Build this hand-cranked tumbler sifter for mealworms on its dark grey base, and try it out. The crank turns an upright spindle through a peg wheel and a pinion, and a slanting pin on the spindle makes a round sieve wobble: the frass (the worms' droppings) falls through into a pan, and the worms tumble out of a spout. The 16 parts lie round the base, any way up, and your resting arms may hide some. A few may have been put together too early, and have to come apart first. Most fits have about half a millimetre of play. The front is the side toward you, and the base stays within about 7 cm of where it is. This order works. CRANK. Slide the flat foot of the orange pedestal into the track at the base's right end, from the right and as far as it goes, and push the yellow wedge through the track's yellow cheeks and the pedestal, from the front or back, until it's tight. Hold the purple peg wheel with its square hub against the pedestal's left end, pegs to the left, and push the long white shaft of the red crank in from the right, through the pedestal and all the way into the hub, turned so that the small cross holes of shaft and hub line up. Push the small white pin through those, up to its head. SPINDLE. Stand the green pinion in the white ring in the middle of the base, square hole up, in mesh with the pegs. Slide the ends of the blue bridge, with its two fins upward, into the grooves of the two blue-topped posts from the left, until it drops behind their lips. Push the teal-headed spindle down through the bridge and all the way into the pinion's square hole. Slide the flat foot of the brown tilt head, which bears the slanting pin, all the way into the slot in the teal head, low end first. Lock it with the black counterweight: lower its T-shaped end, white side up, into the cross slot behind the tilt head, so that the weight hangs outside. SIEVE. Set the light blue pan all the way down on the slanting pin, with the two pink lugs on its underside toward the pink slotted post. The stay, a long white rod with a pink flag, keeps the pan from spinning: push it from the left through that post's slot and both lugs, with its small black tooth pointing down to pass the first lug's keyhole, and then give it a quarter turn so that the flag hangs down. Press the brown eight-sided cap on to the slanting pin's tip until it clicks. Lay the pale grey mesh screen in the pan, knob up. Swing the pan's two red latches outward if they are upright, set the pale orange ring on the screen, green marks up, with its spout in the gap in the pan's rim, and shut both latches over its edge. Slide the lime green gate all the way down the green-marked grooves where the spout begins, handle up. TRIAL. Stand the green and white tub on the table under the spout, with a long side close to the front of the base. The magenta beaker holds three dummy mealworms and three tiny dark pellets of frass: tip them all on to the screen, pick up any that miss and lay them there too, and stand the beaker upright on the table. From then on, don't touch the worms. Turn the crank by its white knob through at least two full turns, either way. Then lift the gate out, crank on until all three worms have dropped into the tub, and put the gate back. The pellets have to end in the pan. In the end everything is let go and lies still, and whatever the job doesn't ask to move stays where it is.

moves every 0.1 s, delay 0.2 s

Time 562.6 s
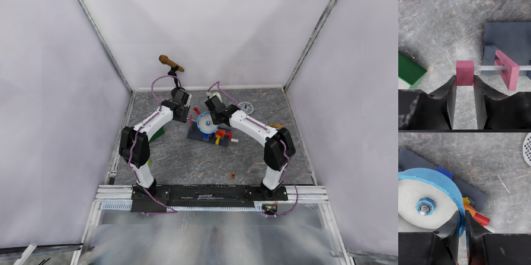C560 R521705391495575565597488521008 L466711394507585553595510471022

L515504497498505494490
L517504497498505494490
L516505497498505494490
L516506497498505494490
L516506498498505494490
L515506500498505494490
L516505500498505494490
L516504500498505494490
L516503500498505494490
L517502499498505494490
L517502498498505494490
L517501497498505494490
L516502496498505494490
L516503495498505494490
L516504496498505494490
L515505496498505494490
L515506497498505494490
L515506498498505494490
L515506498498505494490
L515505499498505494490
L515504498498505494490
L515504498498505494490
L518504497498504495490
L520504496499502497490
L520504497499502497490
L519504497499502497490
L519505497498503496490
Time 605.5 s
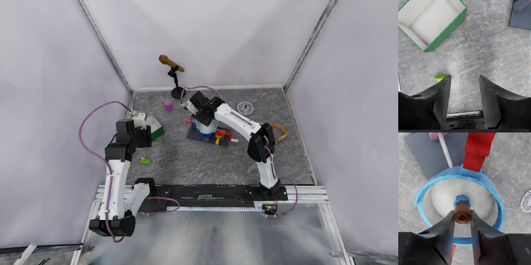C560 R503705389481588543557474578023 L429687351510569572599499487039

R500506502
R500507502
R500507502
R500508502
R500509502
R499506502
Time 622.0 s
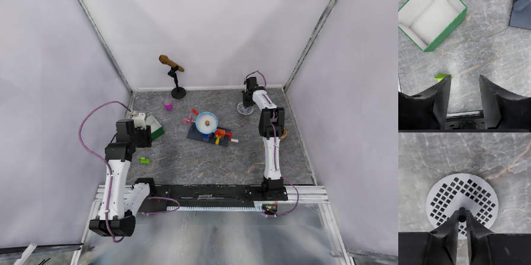C560 R574741439502587549600500496011 L429687351510569572599499487039

R472435496505491496490
R463426492506487495490
R452423484506482493490
R463433486507485494490
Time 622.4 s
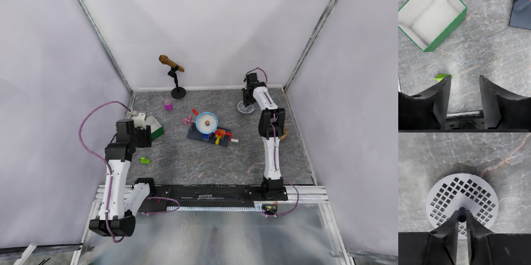C560 R571733437502589546600499498011 L429687351510569572599499487039

R465428485508485494490
R468426481509484493490
R463422476509481493490
R473436480509485494490
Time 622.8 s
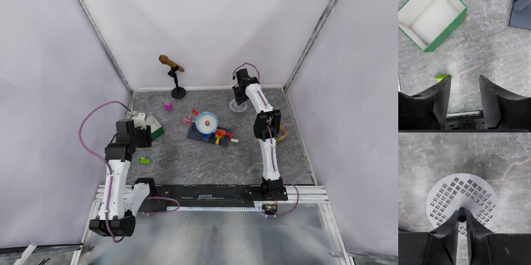C560 R557721432497589545599496514011 L429687351510569572599499487039

R467434475510483494490
R465434471510481494490
R466440468509480493490
R466444467509480493490
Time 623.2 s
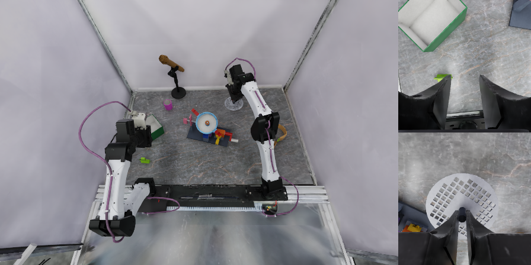C560 R546708426493588546595492529011 L429687351510569572599499487039

R468449468509480493490
R471453469509481493490
R474457468509481493490
R475461469509481493490
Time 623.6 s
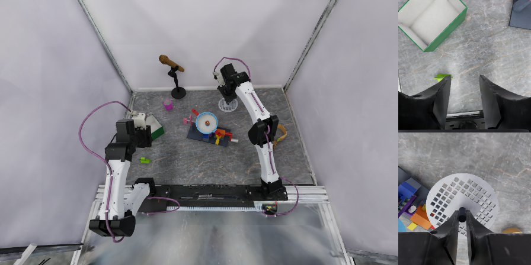C560 R534698417488588546587488547011 L429687351510569572599499487039

R473463468510480494490
R471465469511479495490
R473469473511481495490
R472472474512480496490
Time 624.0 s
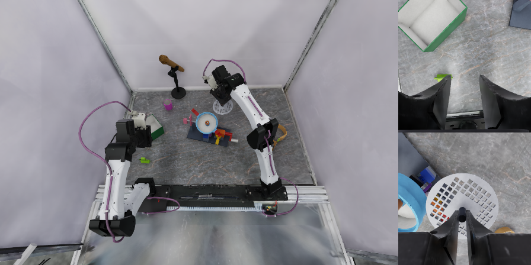C560 R525691408484588545576482562011 L429687351510569572599499487039

R471476473512480496490
R475480476511482496490
R472481476513481498490
R471483476514480498490
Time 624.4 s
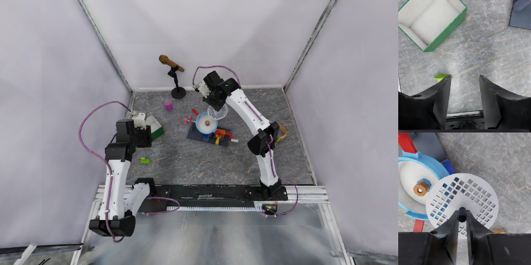C560 R515688397480588543562478575011 L429687351510569572599499487039

R475486478513481499490
R473488479514481500490
R473493481515481501490
R476496483514483501490
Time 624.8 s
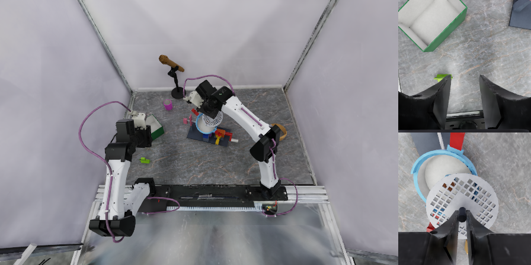C560 R507689388476588541545473585011 L429687351510569572599499487039

R480499490513486503490
R483499500512490505490
R488500505511493506490
R489494506510494506490
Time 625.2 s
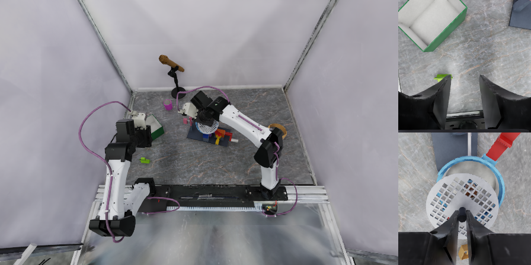C560 R501694380472588539531469590011 L429687351510569572599499487039

R492491508509496506490
R494487510509497506490
R497488510508498506490
R498490509508499505490
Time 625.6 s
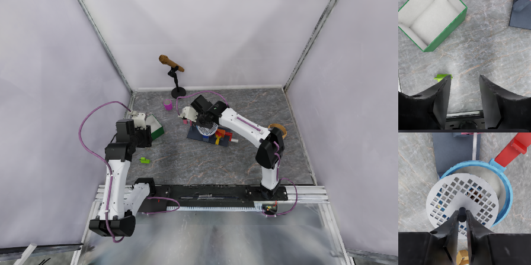C560 R500699381471587540528468590011 L429687351510569572599499487039

R499489509507499505490
R498487510508499505490
R496485511508499505490
R495485510508499505490
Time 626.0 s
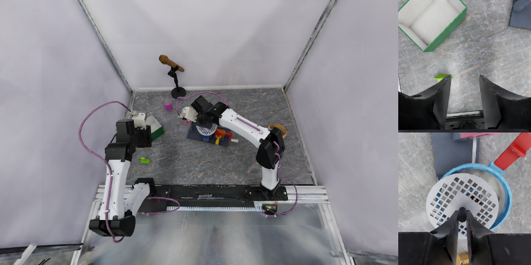C560 R499699382469586541527467590011 L429687351510569572599499487039

R495485509507499504490
R496486508507499504490
R496486508507499504490
R496486508507499504490
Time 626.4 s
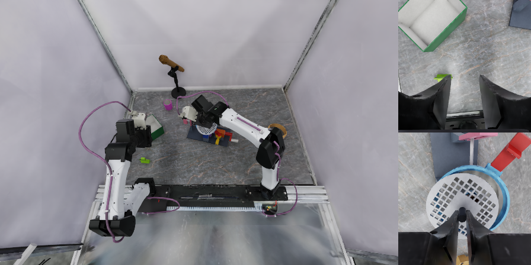C560 R499699382468585541528467590011 L429687351510569572599499487039

R496486508507499504490
R497487507506499504490
R499488505505500503490
R500491503504500502490
R501495501
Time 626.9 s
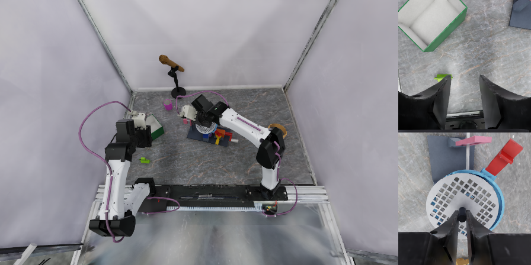C560 R498697384466583544527464589011 L429687351510569572599499487039

hold
R501504499
R501505499
R501504499
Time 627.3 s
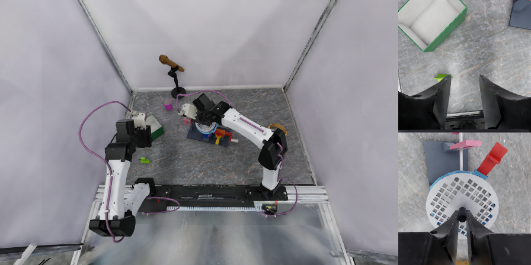C560 R498694385464581547528462588011 L429687351510569572599499487039

R500503499
R500502499
R500502499
R500502499
R500502499
R500502499
hold
R500502499
hold
R500502499
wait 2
R502503501500501499490
R504505503501503498490
R504508503502503498490
R503509504502503499490
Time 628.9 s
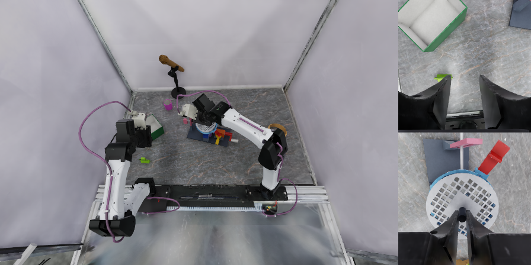C560 R498695385465581547528462588011 L429687351510569572599499487039

R501506504502502500490
R497499504502501503490
R494496502501500504490
R494496502501500504490
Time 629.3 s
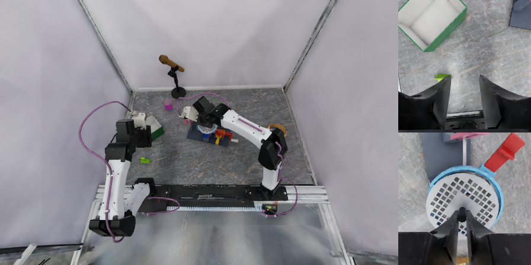C560 R500699384468583547528461588011 L429687351510569572599499487039

R494496502501500504490
R494496502501500503490
R495496501501500503490
R495496501501500503490
R495496502501500503490
R496496502501500503490
R496496501
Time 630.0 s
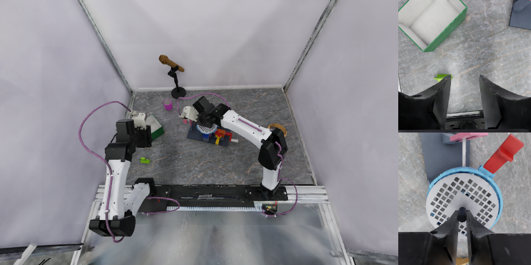C560 R500699385468582547528461588011 L429687351510569572599499487039

R498497500
R499498499
hold
hold
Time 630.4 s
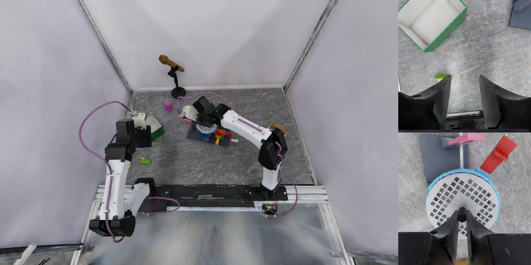C560 R499698385467581548529460587011 L429687351510569572599499487039

hold
R501500500
R501501501
hold
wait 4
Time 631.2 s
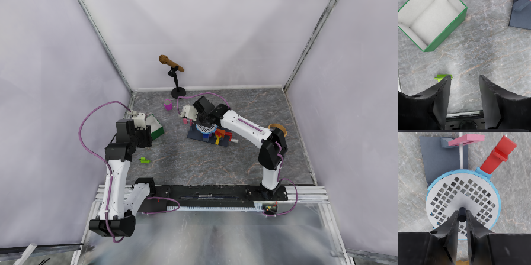C560 R499698385466581548529461587011 L429687351510569572599499487039

hold
R501501501
R501502501
R502505502
R502506503
R502506503
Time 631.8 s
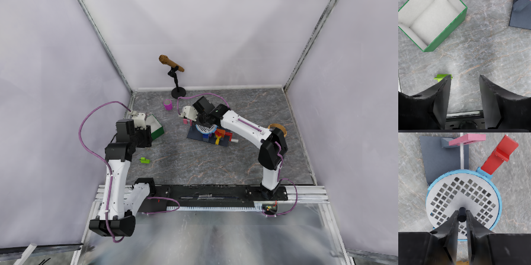C560 R499699385466581548529461587011 L429687351510569572599499487039

R502503502
R502503501
R502503501
R502503501
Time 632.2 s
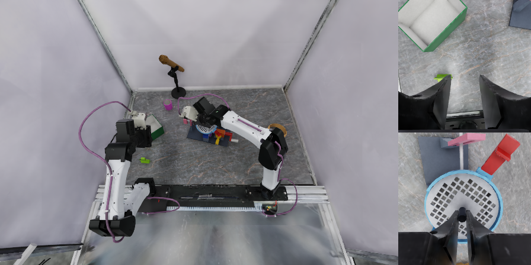C560 R499700386466581548530460587011 L429687351510569572599499487039

R502503501
R502503501
R501503501
R501503501
R501503501
R501503500
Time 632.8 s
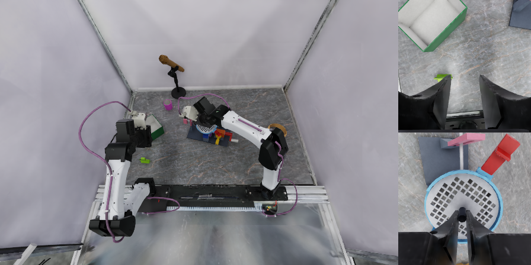C560 R499700386465580548530461587011 L429687351510569572599499487039

R501503500
R501502500
R501503500
R501502500
R501502500
R501502500
R501502500
R501502500
R501502500
R501502500
R501502500
R501502500
R501502500
R501502500
R500500500
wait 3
R498497499501500501490
R496494498501499502490
R496494499
R496495498
R498497500501500501490
R500500500500500500490
hold
R500500500500500500521
R500500500500500500521
R500500500500500500519
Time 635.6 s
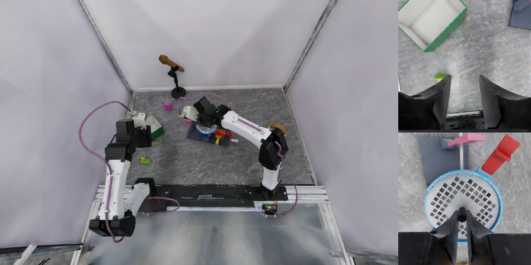C560 R499700386465580548529461587011 L429687351510569572599499487039

hold
R498500498
R497500498
R498500498
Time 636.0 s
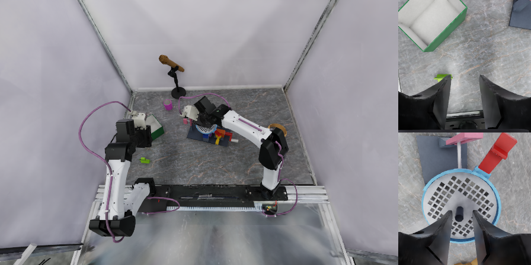C560 R500700387466581548530461587031 L429687351510569572599499487039

R498500498
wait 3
R501491498501501501500
R501482496502501502500
R507478493501503503500
R512472491501504503500
R522470490500507504500
R531468489500511505500
R541472492499516506500
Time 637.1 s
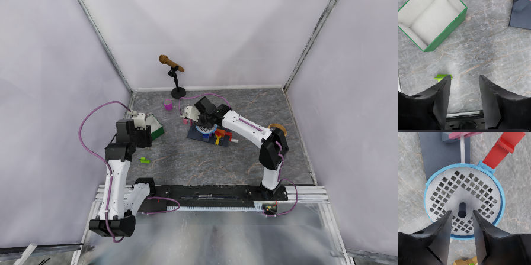C560 R501700385468582546529462588031 L429687351510569572599499487039

R550481495497521506500
R541488498497518505500
R540495499497520505500
R540497499497521506500
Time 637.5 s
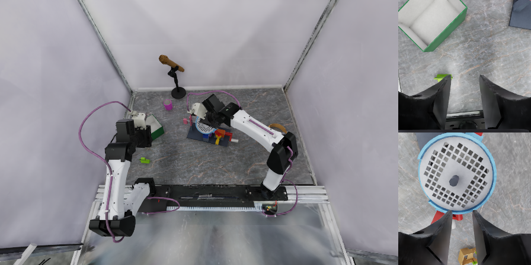C560 R512695383470582548540465584031 L429687351510569572599499487039

R536497499498519506500
R540494503500522507540
R541493505501524508540
R531493504502520507540
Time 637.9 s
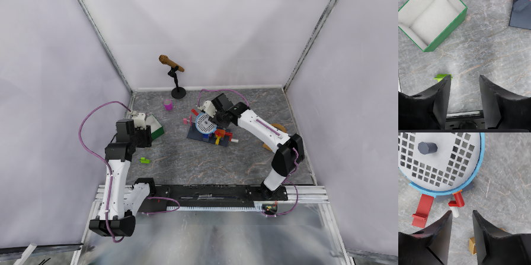C560 R525698382478585548555470578036 L429687351510569572599499487039

R534494506502522508516
R535496505502523508511
R529496504502520507500
R533497505502522507500
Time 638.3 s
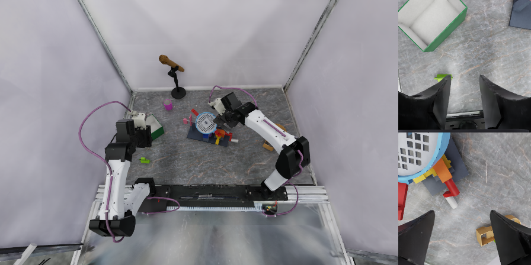C560 R536701382484586549569475568083 L429687351510569572599499487039

R534498505503524508500
R528498504503520507500
R533499504503523507500
R533499505504524507500
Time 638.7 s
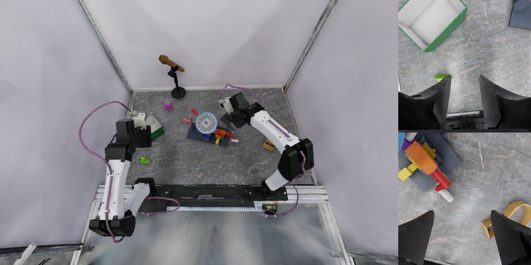C560 R548705381491587548582479554084 L429687351510569572599499487039

R526497505504520506500
R532499504504522506500
R533500505504524506500
R527499504504520505500
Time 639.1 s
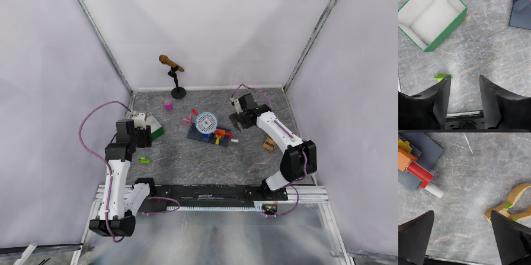C560 R558708380497588547591483537084 L429687351510569572599499487039

R531501503504522505500
R532502504505524506500
R539507502504528506500
R544509502504530506500
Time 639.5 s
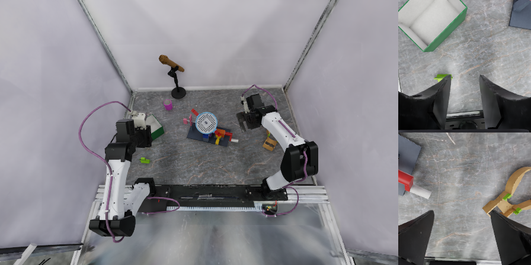C560 R567712379503589545597487520084 L429687351510569572599499487039

R530502504505522505500
R527505503505522504500
R529507503504523504500
R525506503504520503500
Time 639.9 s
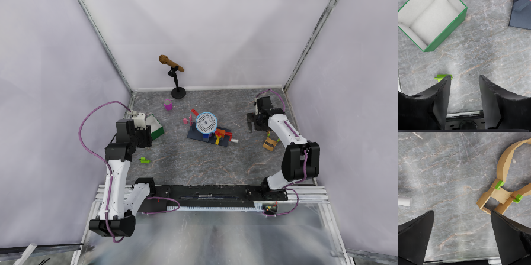C560 R579717376510591541600491496084 L429687351510569572599499487039

R532509501503523503500
R533511500504524503500
R537515498503526503500
R537515497503526503500
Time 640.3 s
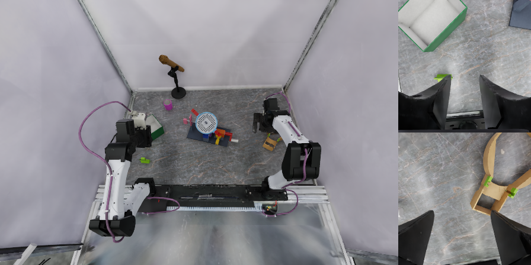C560 R587721374514591539597494478084 L429687351510569572599499487039

R530511500503522502500
R523509502503518501500
R520507503503516501500
R518506502503514500500
